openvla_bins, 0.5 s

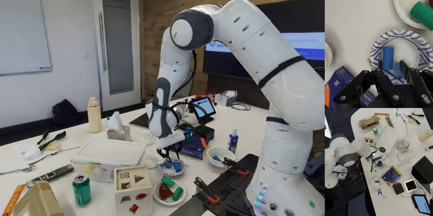R 62 266 978, 32 88 35, -92 38 -9, 40. Camera 661, 2 -94 -34

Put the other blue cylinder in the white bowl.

129 134 130 128 128 128 118
